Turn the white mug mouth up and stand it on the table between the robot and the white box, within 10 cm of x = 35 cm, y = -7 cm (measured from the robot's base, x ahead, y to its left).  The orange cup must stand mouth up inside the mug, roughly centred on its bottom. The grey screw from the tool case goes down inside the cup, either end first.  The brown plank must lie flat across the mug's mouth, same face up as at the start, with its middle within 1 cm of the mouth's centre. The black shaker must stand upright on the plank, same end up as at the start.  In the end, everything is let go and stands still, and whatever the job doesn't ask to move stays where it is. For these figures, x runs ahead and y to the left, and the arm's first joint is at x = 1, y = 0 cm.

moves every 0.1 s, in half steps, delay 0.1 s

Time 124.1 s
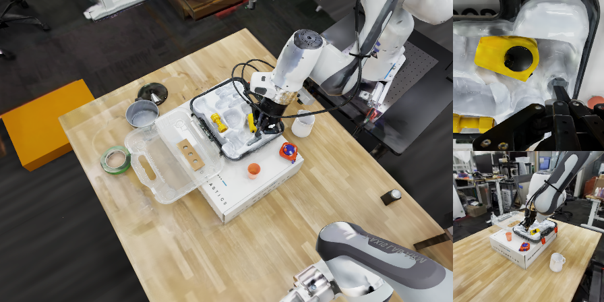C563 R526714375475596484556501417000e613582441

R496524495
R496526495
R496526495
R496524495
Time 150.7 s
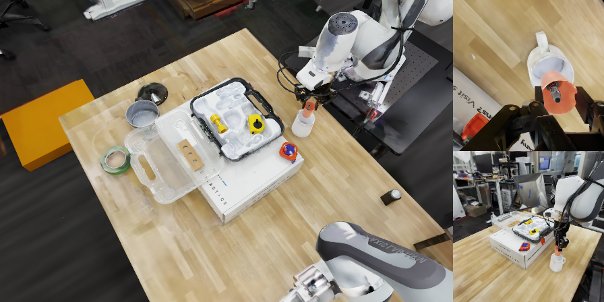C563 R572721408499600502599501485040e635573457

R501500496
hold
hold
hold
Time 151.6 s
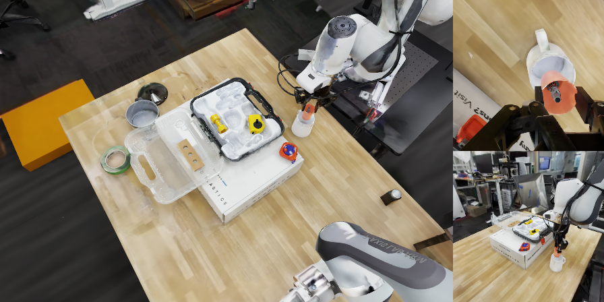C563 R572725407499600501599501485040e632573455

R501544504
R499536504
R499528502
R496522501
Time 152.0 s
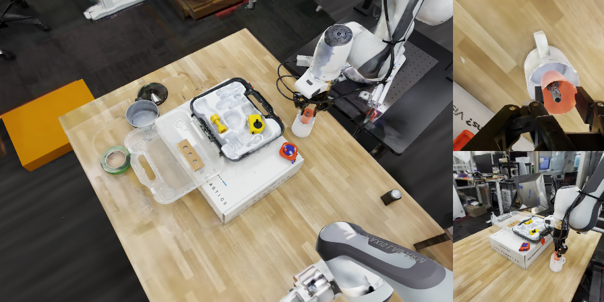C563 R573731407500600501599500485040e626575451

R496518499
R496518499
R498514499
R498514499
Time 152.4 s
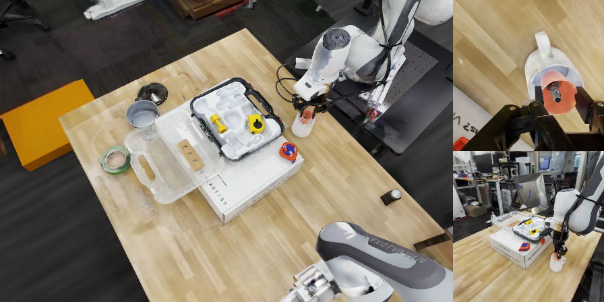C563 R573734407500600501599500485040e623576449

R498512499
R498508499
R499506498
hold
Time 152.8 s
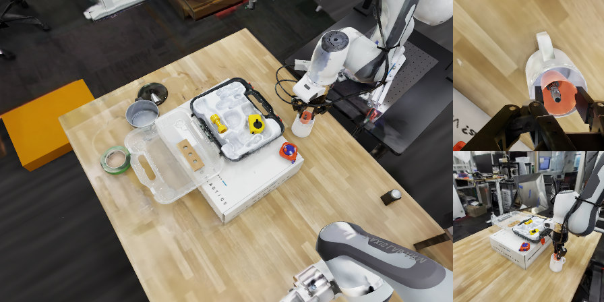C563 R572736407500600501599500485040e621577448

hold
R500500500502500501515
R500500500502500501515
R500500500502500501515
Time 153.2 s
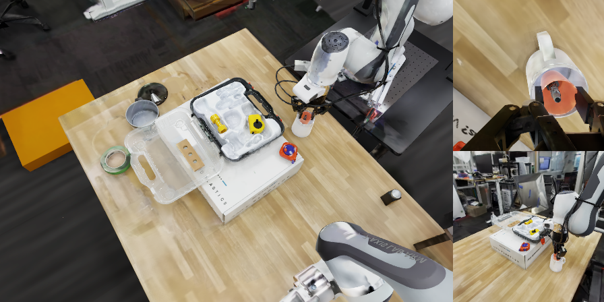C563 R572736407500600501599500486040e621577448

R500500500502502501507
hold
hold
hold
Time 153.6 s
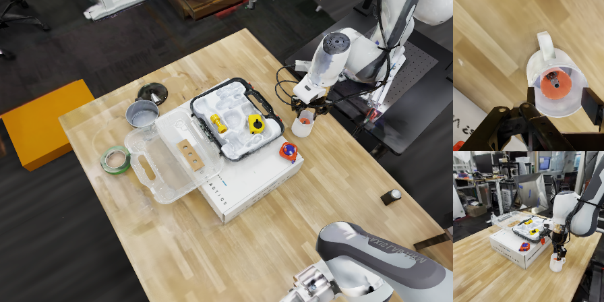C563 R572736407499600502599501485055e621577448

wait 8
R500486500
R498472501500498500500
R489446497500494500500
R481418493500490500500
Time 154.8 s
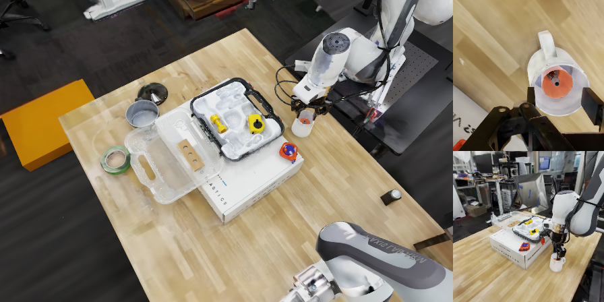C563 R572735406499600502599502485055e622577448

R462390486498482501506
R450372480498476501506
R431372473498470499506
R417380468498468499500
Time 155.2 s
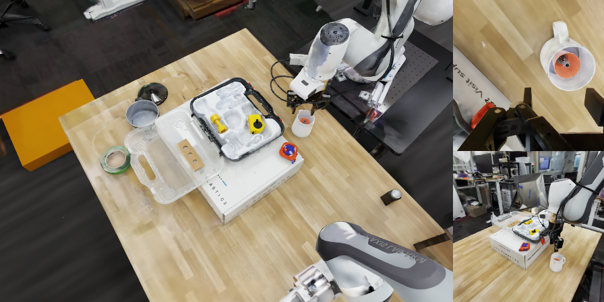C563 R565722403498600503600503493061e628574453

R413410468498470499500
R415438467497474497500
R417462468498474494500
R441484476498480494500
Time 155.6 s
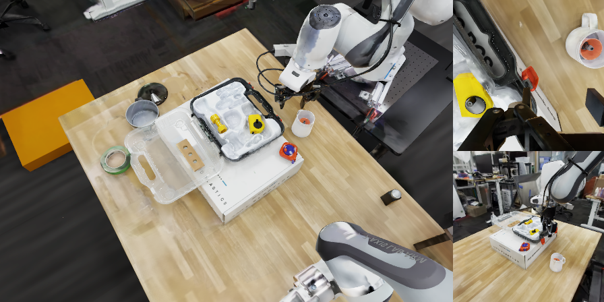C563 R552707398495600502600505506063e631574455

R438496473498482494500
R430500469498480494500
R418496464498478494500
R433498470498482494500
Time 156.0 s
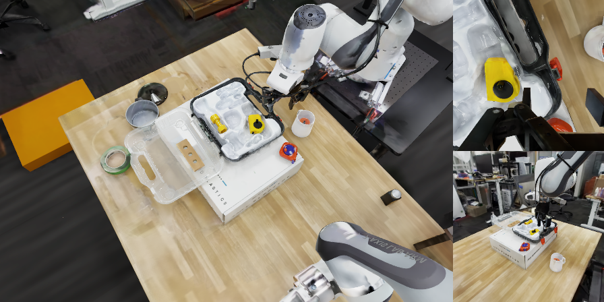C563 R542705394495600502599505515063e625575452

R428500467498480494500
R425502466499478496500
R415502461499476496500
R432502468499480496500
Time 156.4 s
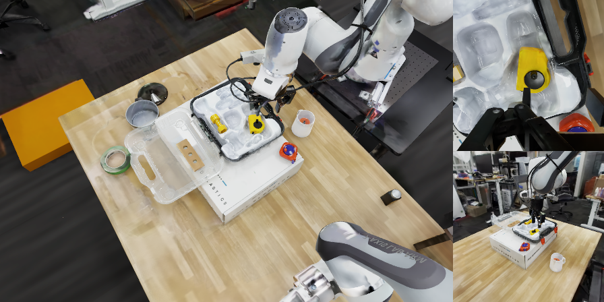C563 R531704390495600501597505523063e618579448

R428504467499480496500
R423504467501478496500
R412504464501476496500
R428504469499480496500
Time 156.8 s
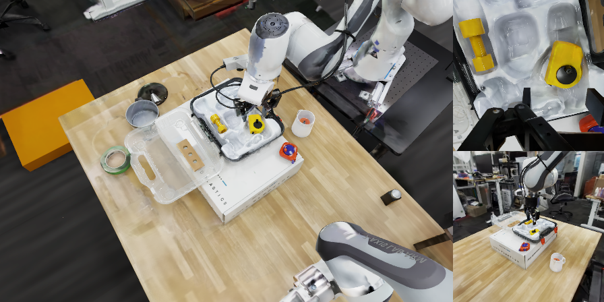C563 R520703385495600501595505531063e610583444

R426508468499480496500
R421508465499478496500
R413506459499476496500
R431506466498480494500
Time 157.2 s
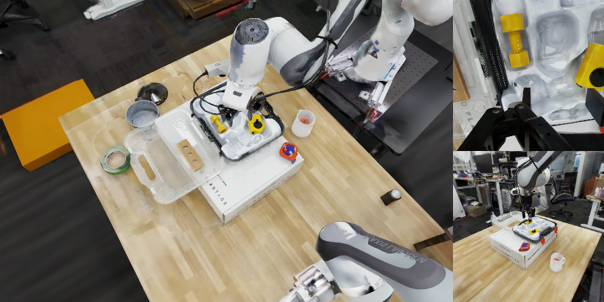C563 R509703381494600502592505538063e603588440

R429508465498480494500
R423508460496478495500
R418506458496478495500
R413508455496478495500
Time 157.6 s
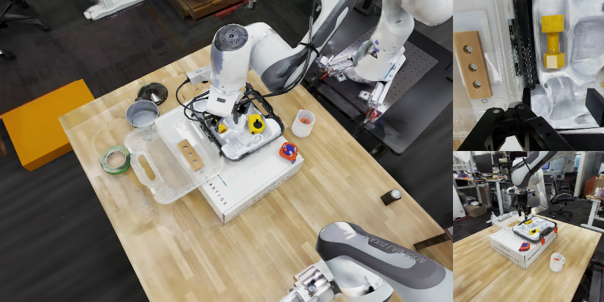C563 R498703377494600502589504546063e595596437

R408508452496478495500
R425510458494482495500
R424516456494484495500
R424522456494486495500
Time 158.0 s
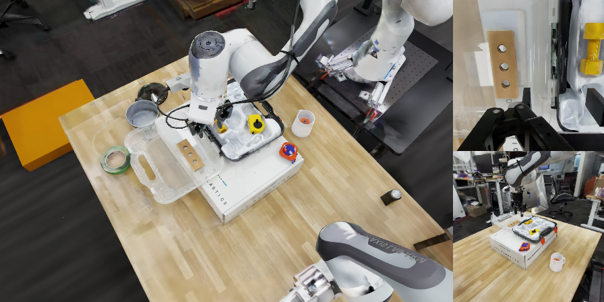C563 R486703372494600502585504552063e588606433

R427536459494490495500
R437546463494492495500
R452548471494492495500
R465548475493492496500
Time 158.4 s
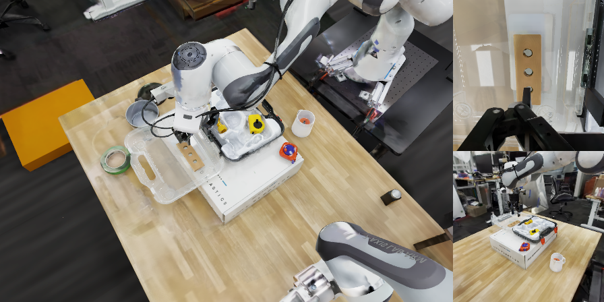C563 R477707368494600503584504554063e581618429

R475542480493494496500
R485534484492494494500
R490528486494494493500
R494524487494494493500
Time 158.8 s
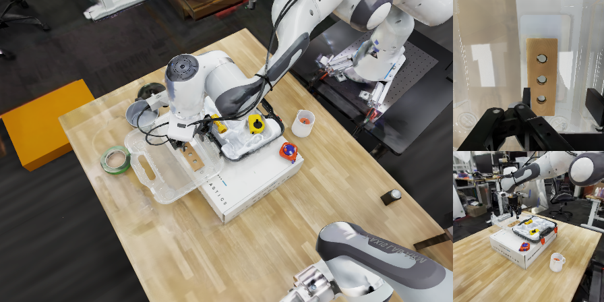C563 R473713366494600502584504554063e578628427

R497518489494494495500
R499518490493494496500
R502518491494494495500
R502520491494494495500
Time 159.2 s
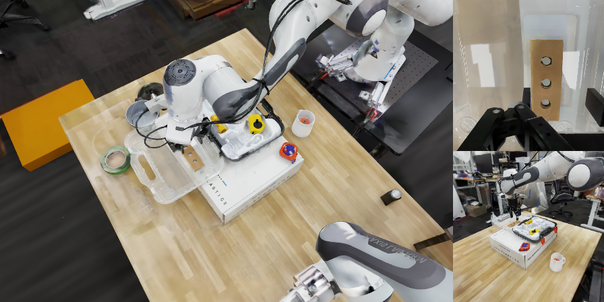C563 R472716366494600503584504554063e577632427

R502518491493494496500
R503516491493494496500
R503510491493492496500
R501506489493492496500
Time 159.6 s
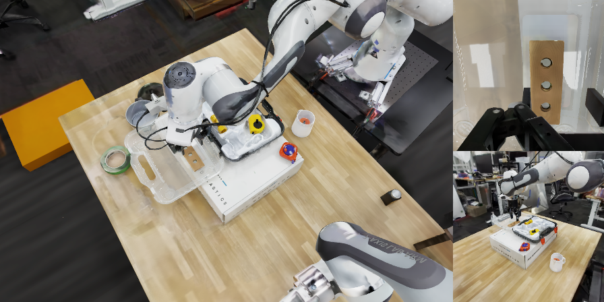C563 R472718366495600503584503554063e577633426

R501504489493494496500
R502506491493494496500
R502506493494496495500
R501504498495496497500
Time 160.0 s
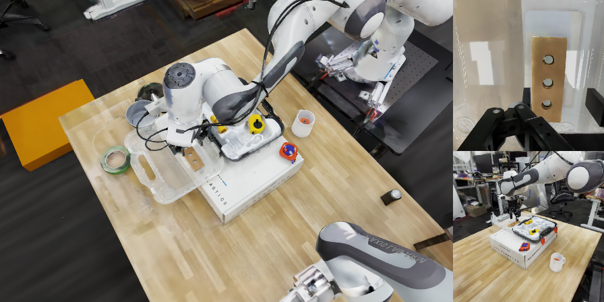C563 R472718365495600501583503556063e576634427

hold
hold
R503498497
R503498497
